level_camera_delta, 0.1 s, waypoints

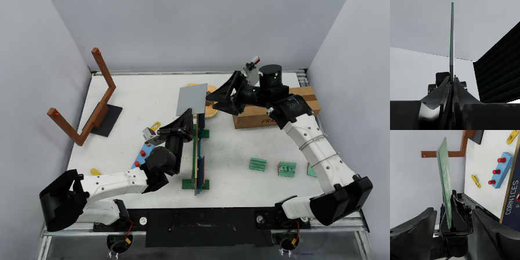R 48 601 462, -81 36 45, 41 91 0, 42. L -36 632 438, 11 -17 98, -42 -90 -11, 3. Camera 959, -2 86 51, 100 2 0

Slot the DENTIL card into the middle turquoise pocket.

R496486505513497497501 L500500500501500499497
